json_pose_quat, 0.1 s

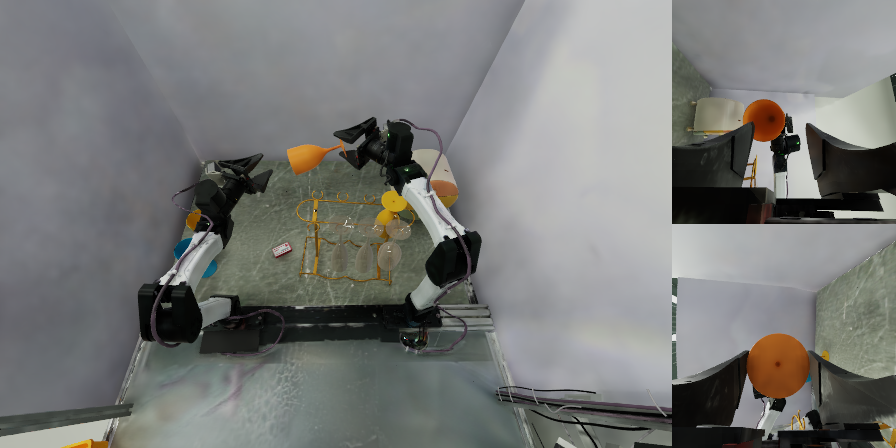R 439 -54 396, 73 67 -14, 3 -24 -97, 75. L 374 186 367, 89 -43 13, -4 22 97, 67. Camera -193 1 961, 52 -4 -85, -2 -100 4
{"right": {"position": [0.439, -0.054, 0.396], "rotation": [0.570, -0.720, 0.233, -0.321], "gripper": 0.075}, "left": {"position": [0.374, 0.186, 0.367], "rotation": [0.671, 0.522, 0.402, 0.340], "gripper": 0.067}}

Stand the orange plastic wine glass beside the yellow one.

{"right": {"position": [0.439, -0.054, 0.395], "gripper": 0.060}, "left": {"position": [0.384, 0.173, 0.372], "rotation": [0.680, 0.521, 0.397, 0.329], "gripper": 0.068}}
